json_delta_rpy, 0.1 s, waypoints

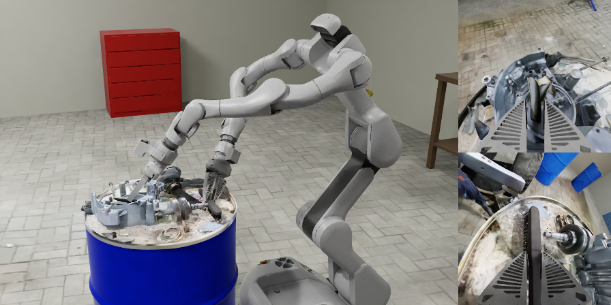R 494 18 37, 49 52 -70, 82 -1 57, 26. L 779 -4 88, 56 -19 -81, -42 -91 -7, 33. Camera 1021 1686 865, -32 -88 -34, -94 34 0

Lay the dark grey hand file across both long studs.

{"right": {"position": {"x": 1.2, "y": -0.8, "z": 2.1}, "rotation": {"roll": -0.1, "pitch": 0.3, "yaw": -0.2}, "grip": 0.18}, "left": {"position": {"x": -1.0, "y": 1.2, "z": 0.0}, "rotation": {"roll": -0.3, "pitch": 0.1, "yaw": -0.1}, "grip": 0.28}}
